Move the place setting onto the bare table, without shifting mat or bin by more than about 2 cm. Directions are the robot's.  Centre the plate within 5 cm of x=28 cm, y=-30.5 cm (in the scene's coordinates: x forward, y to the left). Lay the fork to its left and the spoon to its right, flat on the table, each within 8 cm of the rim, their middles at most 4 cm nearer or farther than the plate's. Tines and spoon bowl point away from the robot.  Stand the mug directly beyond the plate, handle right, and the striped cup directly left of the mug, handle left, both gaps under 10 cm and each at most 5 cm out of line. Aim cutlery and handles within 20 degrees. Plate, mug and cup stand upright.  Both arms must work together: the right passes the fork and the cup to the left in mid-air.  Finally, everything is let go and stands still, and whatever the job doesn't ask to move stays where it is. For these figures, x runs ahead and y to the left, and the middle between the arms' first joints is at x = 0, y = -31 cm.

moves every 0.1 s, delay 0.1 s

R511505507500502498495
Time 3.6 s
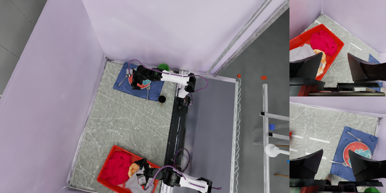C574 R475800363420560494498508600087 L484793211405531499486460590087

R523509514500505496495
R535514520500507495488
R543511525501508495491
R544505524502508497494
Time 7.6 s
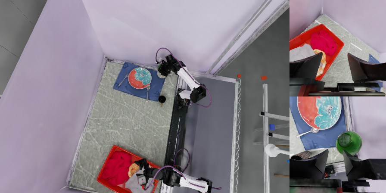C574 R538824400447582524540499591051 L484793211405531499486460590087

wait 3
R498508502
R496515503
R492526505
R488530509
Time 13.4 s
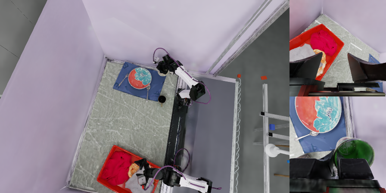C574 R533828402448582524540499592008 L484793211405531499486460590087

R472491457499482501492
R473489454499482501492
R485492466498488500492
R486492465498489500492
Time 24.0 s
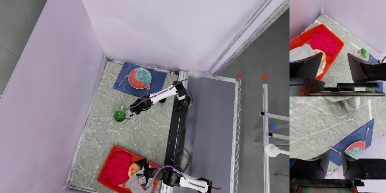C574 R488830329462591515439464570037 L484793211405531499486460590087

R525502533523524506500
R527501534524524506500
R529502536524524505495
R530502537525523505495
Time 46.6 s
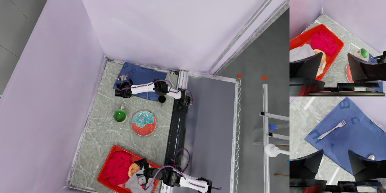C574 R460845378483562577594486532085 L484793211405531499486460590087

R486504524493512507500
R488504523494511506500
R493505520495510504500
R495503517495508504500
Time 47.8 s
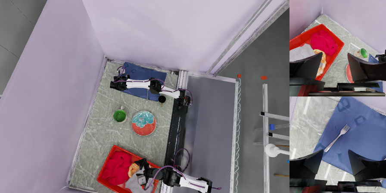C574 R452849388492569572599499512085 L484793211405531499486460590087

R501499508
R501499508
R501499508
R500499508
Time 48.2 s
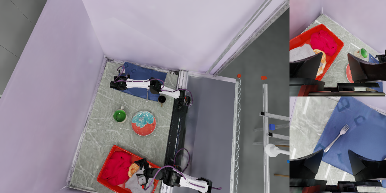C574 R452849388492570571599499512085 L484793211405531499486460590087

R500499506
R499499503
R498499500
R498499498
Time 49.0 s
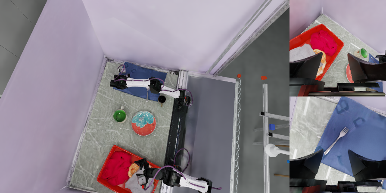C574 R452849390492569572599500510085 L484793211405531499486460590087

R500498499
R500498499
hold
R500498499
R500498500
R500498500
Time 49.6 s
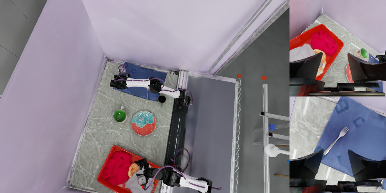C574 R452849390493569572599500510085 L484793211405531499486460590087

R499496500
R499496500
R499496500
R499496500
R499504501
R499511502
R499520502
R499524501500501500500
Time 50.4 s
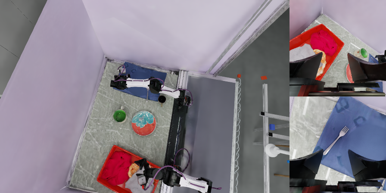C574 R452852390493570571599499510085 L484793211405531499486460590087

R497521501
R495519501
R498522501
R499521501
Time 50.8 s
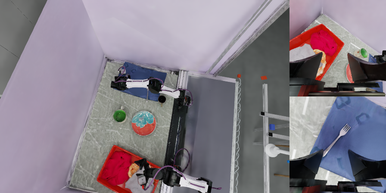C574 R452856390493569572599500510085 L484793211405531499486460590087

R500518501
R500514501
R501513501
R502512500
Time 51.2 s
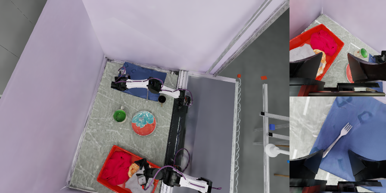C574 R451858390492569572599501510085 L484793211405531499486460590087

R502512500
R503513500
R503512500500500498460
R503512500500500498460
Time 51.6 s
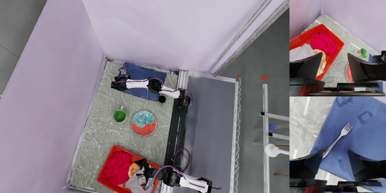C574 R451859391492569572599501510080 L484793211405531499486460590087

R502509500500500499460
R506508500499500496486
R508508500499500495490
R509508499499500494500
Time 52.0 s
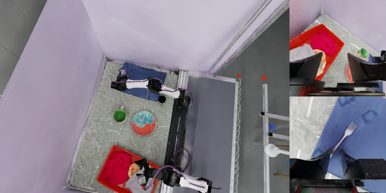C574 R449859391489568572599506510035 L484793211405531499486460590087

R509508499499500494500
R509507499499500494500
R509507499499500494500
R512507497499499495500
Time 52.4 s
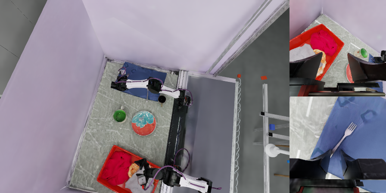C574 R450859391490569572599505509034 L484793211405531499486460590087

R515507494499499496500
R519508491499499496500
R523507487499499495500
R524506485498499495500
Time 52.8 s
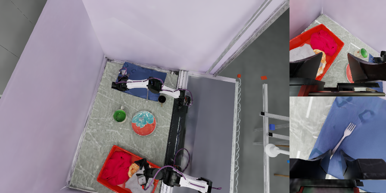C574 R452860391491568573600505508034 L484793211405531499486460590087

R523506484497499496500
R517505485497499497500
R512505487496499498500
R506505489496499499467
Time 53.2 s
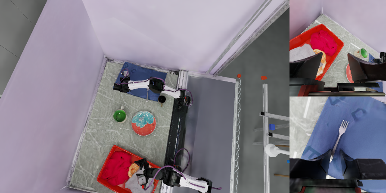C574 R457860389493566574600501508033 L484793211405531499486460590087

R506505490495499499467
R502504490495499501477
R500504490495499502491
R500504491496499501491
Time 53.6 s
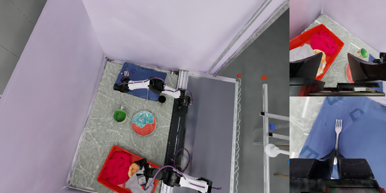C574 R458860389494566575600500508009 L484793211405531499486460590087

R500504491496499501491
R500503491496499501491
R500504491496499501491
R500504491496499501491
R500504491496499501491
R500498491496499501491
R500492491496498501491
R501482491496498501491
R501472491496498501491
R501463491496499501491
R497454492496499503491
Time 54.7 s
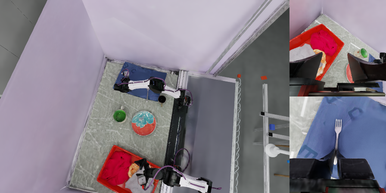C574 R460860388496568573600496508009 L484793211405531499486460590087

R491455495498499506491
R484459498501499510491
R483466500502500512491
R481469501503500513491
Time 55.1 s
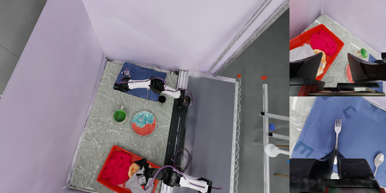C574 R464856386501572570599489509009 L484793211405531499486460590087

R478468501503500514491
R477468502503500514491
R478469502503500514491
R482472502503500512491
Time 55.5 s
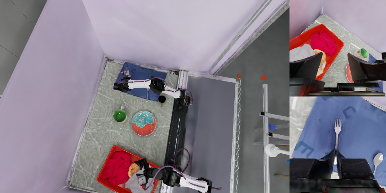C574 R463855386500572570599491509009 L484793211405531499486460590087

R488479501503500509491
R492487501502500506491
R496496502502500503491
R499502503
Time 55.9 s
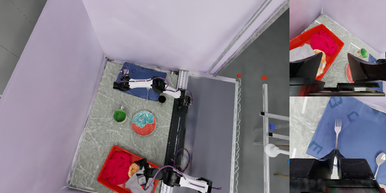C574 R459848386493571570600500510009 L484793211405531499486460590087

R501503503
R503504502
R504504502
R504505501
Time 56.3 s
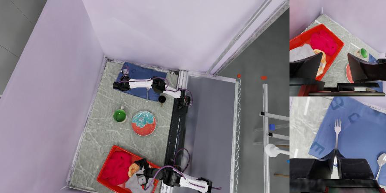C574 R458848386492570571600502510009 L484793211405531499486460590087

R504505501
R504505501
R503504501
R502503500
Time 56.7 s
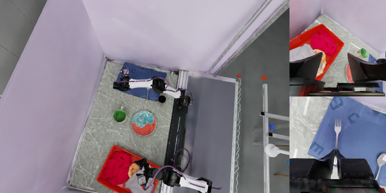C574 R458848386492570571600501510009 L484793211405531499486460590087

R501502501
R501502500
R501502500
R501502500
hold
R508498490501496498491 L499502506500502497500
R515494480503491498491 L499504513501504494500
R523488471504486498491 L498506520501506490494
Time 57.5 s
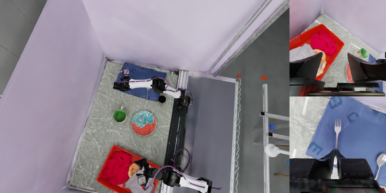C574 R461850386494570571599498510009 L484793211405531499486460590087

R519476463505482501491 L498506526502507488494
R513469462506481504491 L499505527502507488495
R512471464506481504491 L500506527503507487500
R515479466506482502491 L501506527503507486500
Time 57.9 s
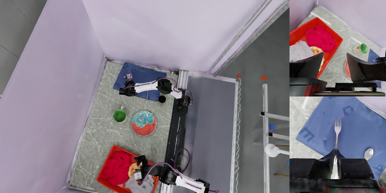C574 R469847376487568572597493524009 L483795217409540504488462592081

R517484466506482500491 L502505527503507486500
R518484465506482500491 L502506528503508486492
R519482464506481500491 L504507528503508486492
R519482465506482500491 L504507528503508486494
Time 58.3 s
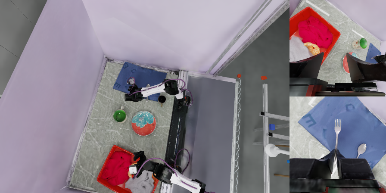C574 R478842364473565571590490543009 L481798226416554512489463592077

R520482465506482500491 L504506529503508486495
R520483465506482499491 L504504529504508486500
R522485465506482498491 L504504528504508486500
R522485465506482498491 L505506528504508485500
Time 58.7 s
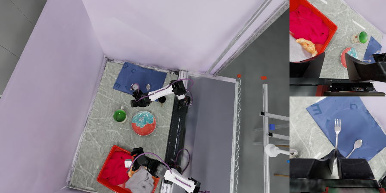C574 R484838354462562569582488556009 L480801233424563517491464593070

R524485465507483498491 L506506529503509485500
R525486467507483497491 L506506529503509485500
R527487467507483496491 L506505530503509485492
R529488468508483495491 L506506529503508485492
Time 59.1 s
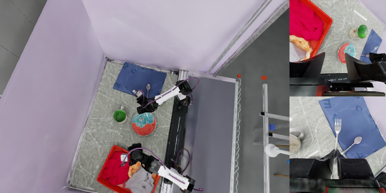C574 R492832341448559562568484572009 L479803242436573525494463593069

R530489469508483495491 L507505529503508485494
R531489469508483495491 L508505529503508484495
R532489470508483495491 L508505528503509484500
R531489471508484495491 L508505528503509484500
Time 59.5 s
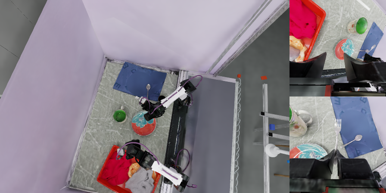C574 R500828329438557554553480582009 L477806250448580530496463593059

R530489470509484495491 L510506528502509484500
R530489469509484495491 L511506529502509483500
R527488468508485496491 L512505528502509484500
R517487463507485497491 L515505527502509483492
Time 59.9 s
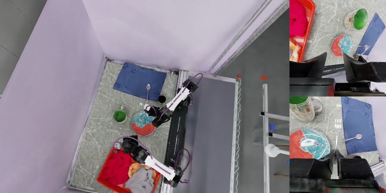C574 R510826319432557546535471589009 L476808259461585535498462592058

R508487458506486498491 L520506525502509483492
R502491455506486498491 L523505525502509483494
R497498453508485497491 L526505525502509483495
R494502454509485496491 L527504524502508483500
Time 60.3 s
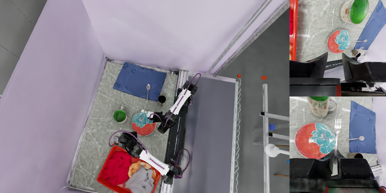C574 R513822306426556536521468592009 L478810267475589538500460592050

R491502457508486497491 L527503521501507484500
R490502460506488498491 L526502517501506485500
R491502464504489498491 L524501514501505487500
R492501468503491499491 L521500511501504489500
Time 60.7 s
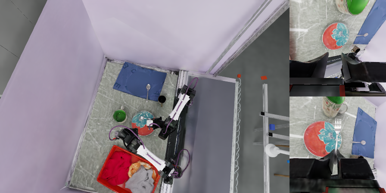C574 R512823296423556531508461592009 L482812273488591541503459591046

R492501471502492499491 L519499509501503490500
R494502474501493499491 L517498507501503491500
R495503476501494499491 L515498506500502492500
R495503477501495498491 L514498506500502492500
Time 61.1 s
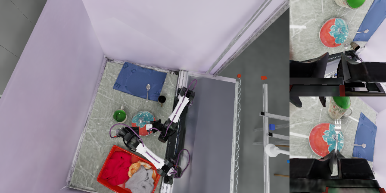C574 R510822291422556528503459591009 L485813276493591541503459591046

R496504477501495498491 L514499506500502493500
R496504477500495498491 L514499505500502493500
R497505480500495498491 L514499504500501493500
R498504482500496498491 L513498503500501493500
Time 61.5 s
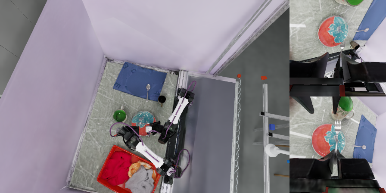C574 R509822287421556526500457590009 L486814277496591542504458591046

R498504484499497498491 L512498503500501494500
R499505485499497498491 L511497502500501495500
R499506486499498498491 L511497501500501495500
R499506486499498498491 L510497501500500495500
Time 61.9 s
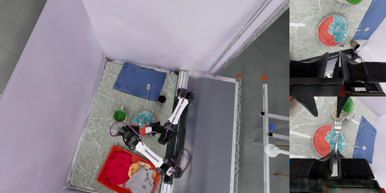C574 R509822286421555525499457590009 L486814278498591542504458591046

R500505488 L510497501500500495500
R501504492 L509498501500500496500
R501501496 L507499501500500497500
L504500500
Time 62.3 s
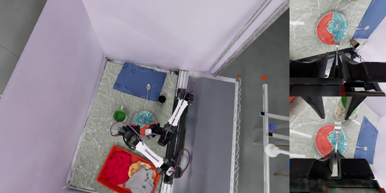C574 R509823283421557524497457590009 L488813278500591542503458591046

hold
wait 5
L499507504
L500514509
L500520512
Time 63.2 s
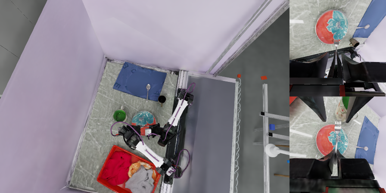C574 R509823283421557523496458591009 L489813278502591542502458591046

L500525513
L499524512
L496518509
L496516507
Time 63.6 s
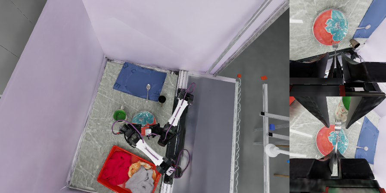C574 R509823283421557523496458591009 L490817281503591542502458591046

L496515506
L497517505
L498517505
L498517505
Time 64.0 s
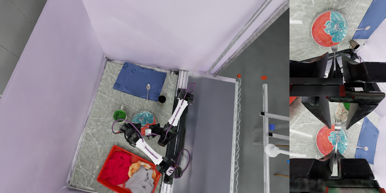C574 R509823283421557523496458591009 L490820283502590543502457590046

L498517505
L498516504
L498513502
L498511501
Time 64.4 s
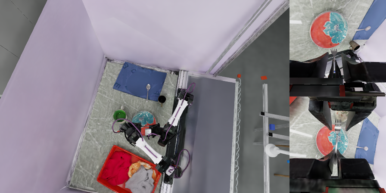C574 R509823283421557523496458591009 L490823285502590543502457590046

L498509500
L499509499
L499509499
L499508499
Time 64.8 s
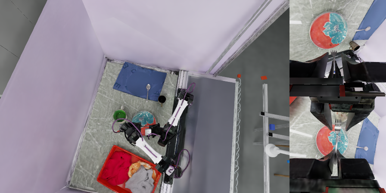C574 R509823283421557523496458591009 L490823285502590543502457590046

L499505499498500502460
L498502500499500502460
L499501499499500501465
L500500499500500501480
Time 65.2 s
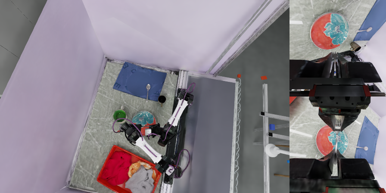C574 R509823283421557523496458591009 L490825285502591542502458591021

L500500500500500500480
L500500500500500500480
hold
hold
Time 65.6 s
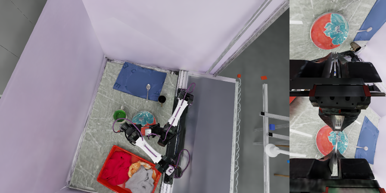C574 R509824283421557523496458591009 L490825285502591542502458591021

hold
hold
R500500501500500500521
R500500501500500500521
R500500501500500501520
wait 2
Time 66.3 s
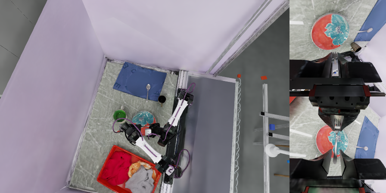C574 R509824283421557523496458591029 L489825285501591541502459591021

hold
hold
R509493499
R519486497499500500500
R528482501497503497500
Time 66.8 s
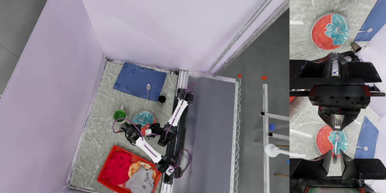C574 R509824283421557523496457590029 L489825285501591541502459591021

R532477507494506495500
R527482523489511492500 L500506491497502499490
R524490536486514488500 L499513481492503499490
R521496541484515486500 L498521469487505498490
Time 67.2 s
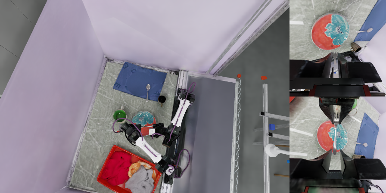C574 R517820283423559524498461592029 L489826285501591541502459591021

R518502543484515484500 L498529459483507497490
R515507536487514485500 L497532454481507496490
R516510532487513484505 L495535450480508496490
R517510530487512484505 L496536449479509496490
